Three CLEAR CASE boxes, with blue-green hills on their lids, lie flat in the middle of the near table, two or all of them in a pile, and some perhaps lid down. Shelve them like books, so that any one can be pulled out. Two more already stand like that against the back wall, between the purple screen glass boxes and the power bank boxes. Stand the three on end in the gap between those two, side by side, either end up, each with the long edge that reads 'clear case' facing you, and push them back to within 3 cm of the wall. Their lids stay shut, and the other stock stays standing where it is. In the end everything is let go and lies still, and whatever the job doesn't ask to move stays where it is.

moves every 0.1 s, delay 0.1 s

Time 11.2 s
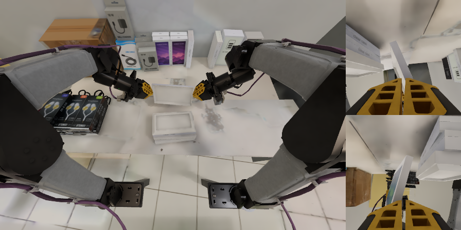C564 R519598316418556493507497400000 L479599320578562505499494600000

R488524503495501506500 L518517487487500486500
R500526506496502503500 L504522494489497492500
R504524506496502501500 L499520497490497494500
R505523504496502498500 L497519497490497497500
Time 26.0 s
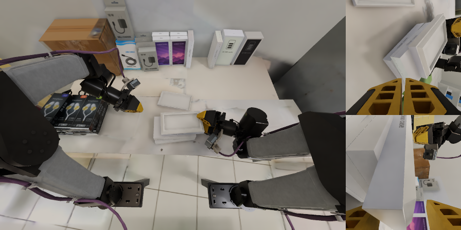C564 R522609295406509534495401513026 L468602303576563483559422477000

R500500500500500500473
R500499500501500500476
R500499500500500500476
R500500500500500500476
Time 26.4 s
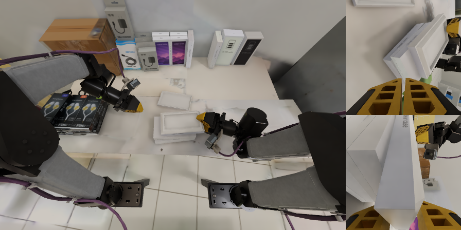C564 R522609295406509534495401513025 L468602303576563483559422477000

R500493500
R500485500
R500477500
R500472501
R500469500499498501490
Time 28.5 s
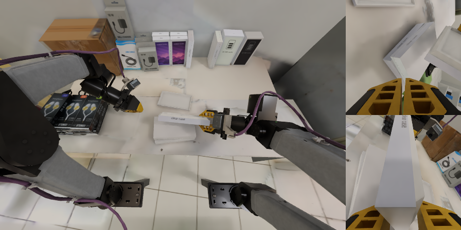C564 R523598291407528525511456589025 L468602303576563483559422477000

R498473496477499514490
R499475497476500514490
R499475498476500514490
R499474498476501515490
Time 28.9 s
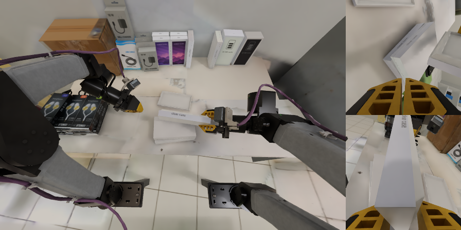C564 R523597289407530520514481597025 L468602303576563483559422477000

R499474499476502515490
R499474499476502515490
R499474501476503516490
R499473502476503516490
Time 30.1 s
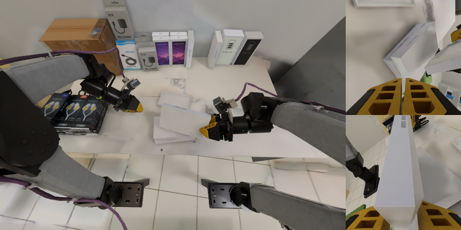C564 R523598282405531503523561576025 L468602303576563483559423477000

R499473507475509517490
R499474509474509517490
R499474510474510517490
R499475510474511517490
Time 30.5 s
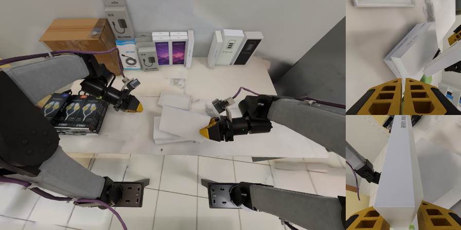C564 R522599280404529498523579556025 L468602303576563483559423477000

R499475511474512516490
R499476512473512516490
R499477513472512516490
R500480514472513516490
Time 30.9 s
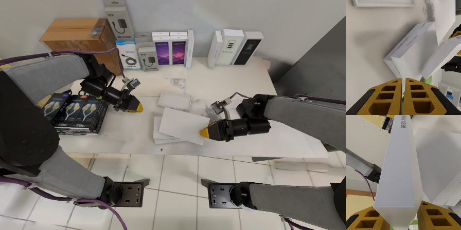C564 R522600279404527495524590536025 L468602303576563483559423477000

R500481515472514516490
R500484516473514516490
R500486516475514515490
R500487516479512513490
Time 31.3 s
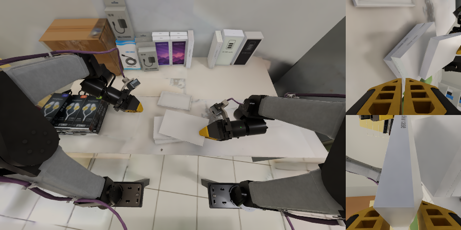C564 R522601279402520494520598510025 L468602303576563483559423477000

R501488515485511510490
R501491515488510509490
R501493514489510508490
R501496514490509508490
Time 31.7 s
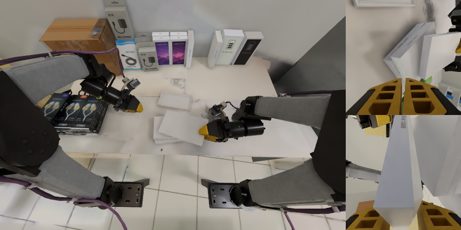C564 R522602279402517495517599498025 L468602303576563483559423477000

R502497513491509507490
R502496512494508506490
R502495511496507505490
R502494511497507505490
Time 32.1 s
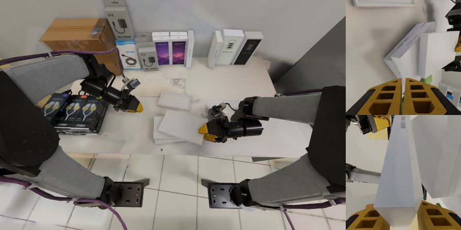C564 R522602280401515496515599492025 L468602303576563483559423477000

R502495510498507505490
R502495510498506505490
R502495510498506505490
R502494510499506504490
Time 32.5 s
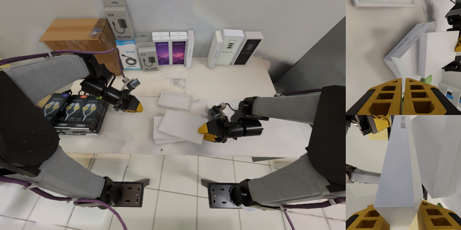C564 R522603280401514497514598489025 L468602303576563483559423477000

R502493508500505504490
R501493507501504503490
R500493506501503503490
R499494504500502502490
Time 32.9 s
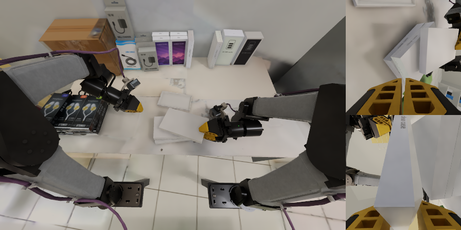C564 R522602282401512500512599489025 L468602303576563483559423477000

R499495503
R500496502
R500497501
hold
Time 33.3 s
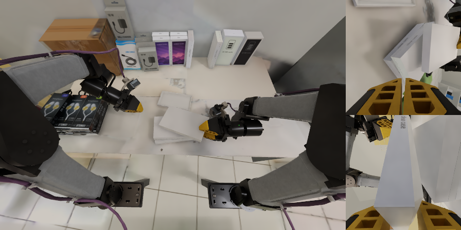C564 R522601283401511501511599489025 L468602303576563483559423477000

hold
hold
hold
R500504499
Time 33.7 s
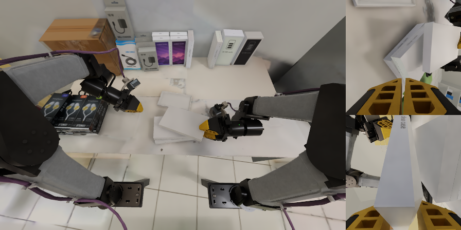C564 R522601283401511501510599488025 L468602303576563483559423477000

R500507499
R500510499
R500512499
R500513499
R500514499
R500512499
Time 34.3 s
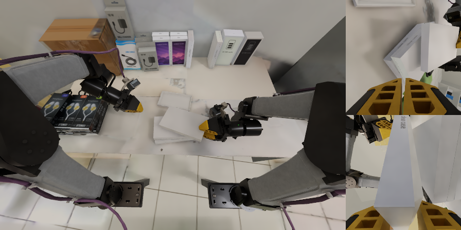C564 R522603283401510501510599487025 L468602303576563483559423477000

R500510498
R500508498503500500524
R500508498502500500524
R499508497502500499521
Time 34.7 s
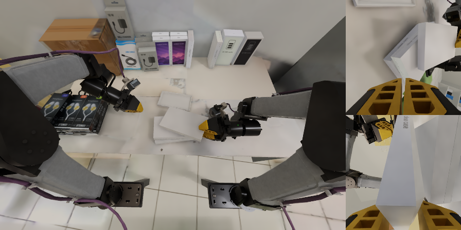C564 R522602284400509503509599489047 L468602303576563483559423477000

R500510495
R500510494500498498500
R500507495499498498500
R500508495499498498500
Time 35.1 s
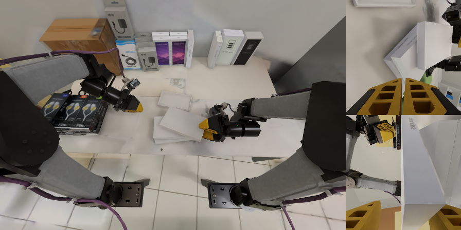C564 R522604284400509504509599490048 L468602303576563483559423477000

R500510495498498498500
R500510496498498498500
R500510497498498498500
R504508499499500498500
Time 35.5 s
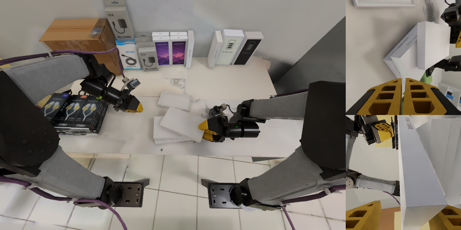C564 R522605283400509504509599490048 L468602303576563483559423477000

R508506501499501498500
R515504505498505498500
R520504508498507499500
R522503508498508499500
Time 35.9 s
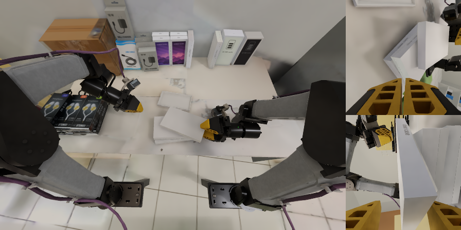C564 R527606286401509512508599489048 L468602303576563483559423477000

R521503507498508499500
R521501506499508498500
R521501506499508498500
R516501501496508492500
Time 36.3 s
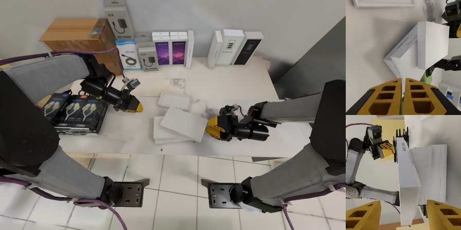C564 R533607289403509522506599488048 L468602303576563483559423477000

R511500497494508485500
R508499495493508479500 L512502501499501499500
R510503500491510475500 L524505502499502498500
R513510504487513475494 L533507503498503496500
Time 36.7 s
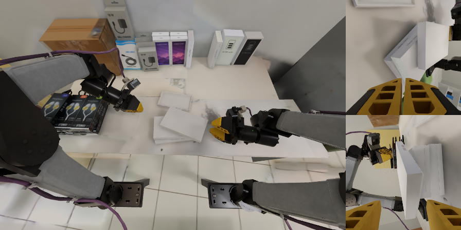C564 R535603286407522530518597485048 L470602303576563482559423476000

R514514504486514476494 L535507503497503495500
R513513506488512481500 L526505504497500495500
R511511505490511481492 L521505503497499495500
R509511503491510481492 L518504503497499495500
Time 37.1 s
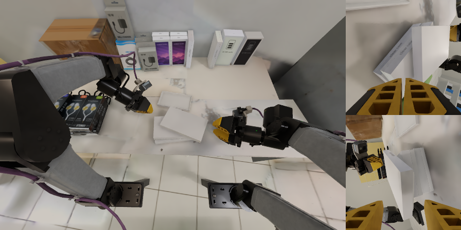C564 R538605286416541536531590470039 L479605303575562478557422474000

R507508502493509481500 L518504501497500495500
R506508503495509483479 L516506500497500495500
R506509503496508485479 L514505500498500495500
R505509504497507486489 L512505499498499495500
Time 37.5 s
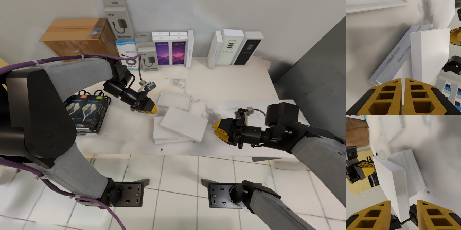C564 R537606284424553536539583461014 L482607303576560475555420474000

R506507505499506488500 L510504498497499495500
R505507507501505489486 L508506497497499496500
R504509507502504491486 L507508496496499496500
R503508508503503492500 L507508496496499497500
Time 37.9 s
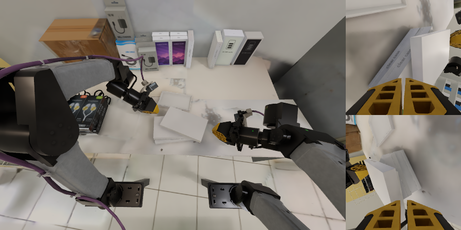C564 R537608283427559536542579456000 L483609304577559475554420474000

R505505509504503492500 L506506495496499497500
R506501510505503493500 L506503495497499497500
R506500509506502493500 L505502495497499497500
R505500508506502493500 L505501495497499497500
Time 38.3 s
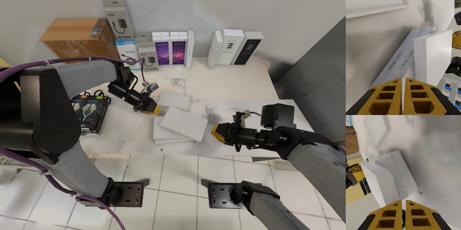C564 R537609283429560536543578454000 L484610304577559475553420474000

R505500508506501493500 L505501495497499497500
R505499507505501494500 L504501496497499497500
R504500506503501496500 L503500498
R502500504
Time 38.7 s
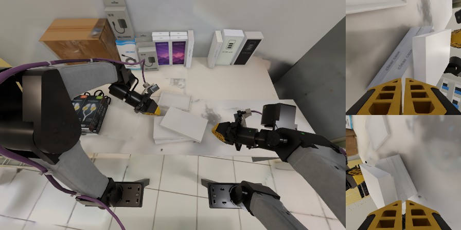C564 R538609285432562539546577457000 L485610303578557474552418476000

R501499502
hold
hold
hold
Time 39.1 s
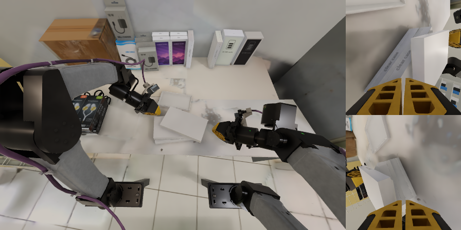C564 R538609285433563539547577457000 L485610303579556474551417476000

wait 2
R492499497500496501500 L504500497500502501500
R485499494500492501500 L509500494500504501500
R479499492500490501500 L513500492500505501500
R479499491500490501500 L512500492500505500500
R486499494500493501500 L507500495500503500500
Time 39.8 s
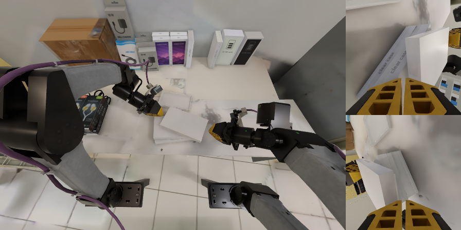C564 R533609283430563533551577462000 L489610301577556470550417474000

R489499495500494501500 L505500497500502500500
R490499495500495501500 L504500497501502500500
R489499495500494501500 L505500497
R492497497500496501500 L505499496500502500500
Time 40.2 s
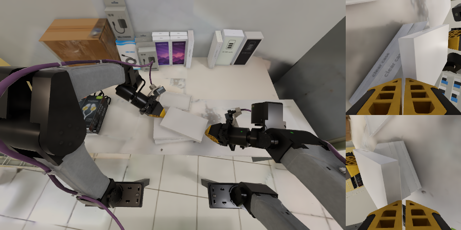C564 R530609282428563529553577465000 L491610300577556468549417473000

R495496500501498502500 L506498495500502499500
R496494502502498503500 L507496495499502498500
R495491503503498504500 L508494494498501497500
R495492503503498504500 L508494494498501497500
R495492503503498504500 L507494494498501497500
R495492503503498504500 L507494494498501497500
R495492503503498504500 L507494494498501497500
R495492503503498504500 L507494494498501497500
R495492503503498504500 L507495494498501497500
R495492503503498504500 L507495494498501497500
R495492503503498504500 L507495494498501497500
R495492503503498504500 L507495494498501498500
R495492503503498504500 L507495494498501498500
R495492503503498504500 L507495494498501498500
R495492503503498504500 L507495494498501498500
R495492503503498504500 L507495494498501498500
R492489504504496505500 L511491492496501496500
R489485505506495507500 L516488488495502494500
R489479505506495507500 L516482489495502494500
R489474506506495507500 L515476490495502494500
R489469509506494507500 L515472493495501494500
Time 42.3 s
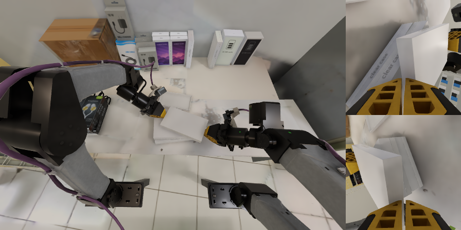C564 R529609281427563528553577465000 L491610299577556468549417473000

R488465512506494507500 L514467496495501494500
R487468520506493507500 L512467502495500494500
R485475525505492507500 L511469506493499495500
R482482533504490507500 L508476512491497495500
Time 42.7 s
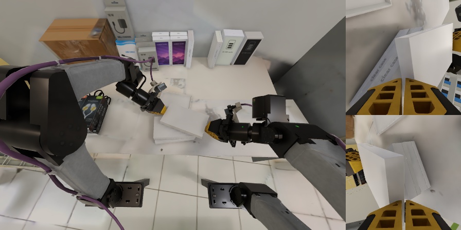C564 R529604286427563528553577466000 L491607304577557471549419469000

R479485539505489508500 L506480516490496494500
R478485546508488508500 L505481521490495494500
R477485549510487508500 L506480524491494493500
R476485550510486509500 L506480526491494493500
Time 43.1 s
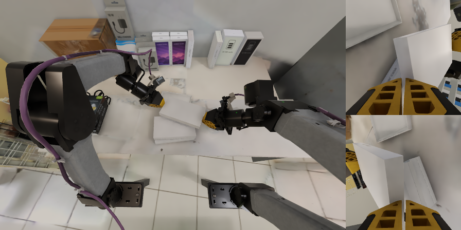C564 R528606297426564522555576464000 L489608314577558474551419471000

R474486549510486509500 L506482525491494493500
R473489547510486509500 L507485524491494493500
R472492544509486510500 L508488522490494493500
R471496540508487510500 L509491519491495493500
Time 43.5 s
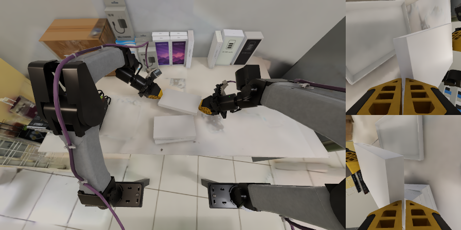C564 R526608312425563518557576469000 L486610327578558479553419474000

R471499536508487510500 L511493517491495493500
R471502529507487510500 L512495512491496492500
R472503525507488510500 L514497509492497492500
R472504520507488510500 L515498505493498492500
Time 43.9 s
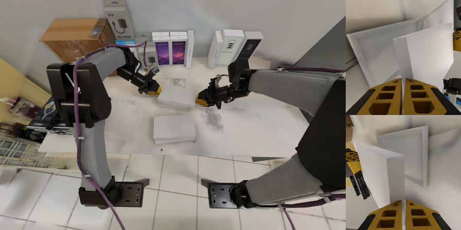C564 R524614322423563514557577471000 L484616334579558481555419479000

R472504516507489510500 L516497503494498492500
R473498511507490509500 L517491501495499492500
R473496507507491509500 L519489500497500491500
R473496503507491510500 L520489499499500491500
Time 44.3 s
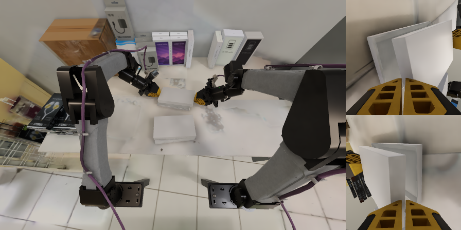C564 R524618326423562513558577473000 L483621335579558480556419484000

R475497502506492510500 L517489499499500491500
R477499501505492509500 L515491499499499491500
R479500498503493509500 L513491498498499491500
R479500496502493509500 L514490497497499491500
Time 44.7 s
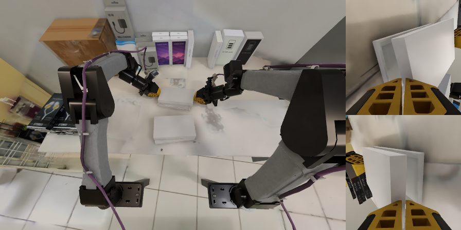C564 R524619328423561516557578476000 L483622336579558482556419483000

R480502494501493507500 L513491497498500493500
R481506492499493505500 L512494497498501495500
R483509491498494504500 L512497497499501496500
R483509490497494503500 L511497497499501497500
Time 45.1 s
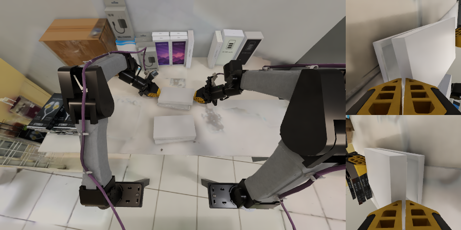C564 R524619328423561517557579478000 L483623337580558482555419482000

R483508490498494504500 L511497497499501497500
R483507490498494504500 L511495497498501497500
R483507490498494504500 L511494497499501497500
R483507490498494504500 L511494497499501497500
R483507490498494504500 L511494497499501497500
R483507490498494504500 L511494497499501497500
R483507490497494504500 L511494497499501497500
R483508490497494504500 L511494497499501497500
R483507490497494504500 L511494497499501497500
R483507490498494504500 L511494496499501497500
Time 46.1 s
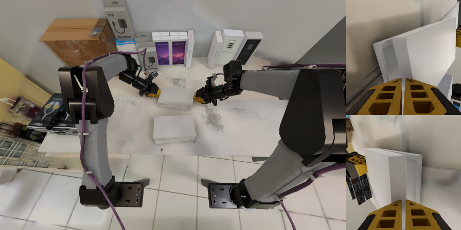C564 R524619329423561517557579478000 L483623337580558483555419483000

R483506490498494504500 L511494496499502497500
R483506490498494504500 L511494496499502497500
R483506490498494504500 L511493496499502497500
R500500500500500500500 L500500500500500500500
hold
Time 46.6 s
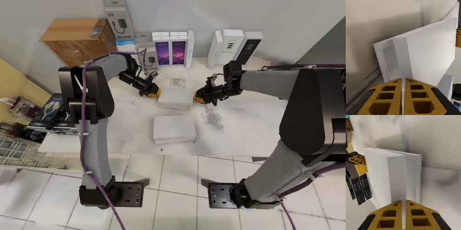C564 R524619329423561517557579478000 L483623337580558483556419483000

hold
R498500499
R497500498
R497500498
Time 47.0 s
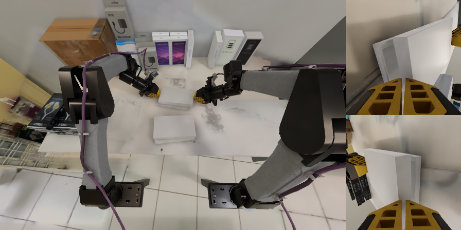C564 R524619329423561517558579478000 L483623337580558483555419483000

R493500497500498501500 L502500498
R489500496500497502500 L505499497500501499500
R487501495500497502500 L502499497
R484502493500497502500 L499499497
R482504491500497502500 L497499496
R480506490500497502500 L496500496
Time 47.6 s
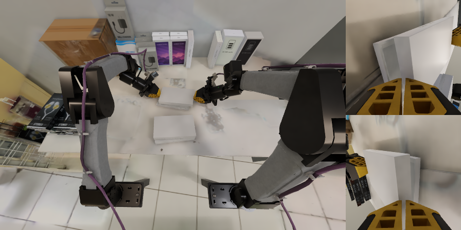C564 R524620329423561518558579478000 L483624336580558482555418483000

R480505490499497502500 L496502497
R481504492500497502500 L497504498
R481507491500496502500 L498506497
R481509490500495502500 L498507497
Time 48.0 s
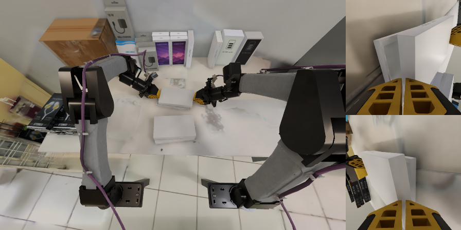C564 R524621329423561519557579477000 L482625335580557482554418484000

R483511490499495501500 L497507499
R484512489498496501500 L496507500
R485513489498496501500 L495507501
R486514489497496500500 L493508502502500502500
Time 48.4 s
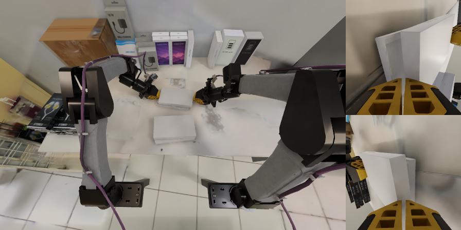C564 R524622329423560521557580479000 L482626335581556482554417484000

R486513488497496500500 L494508502
R486513488496496500500 L494508501
R486512488496496501500 L494507502
R486512488496496500500 L494507502
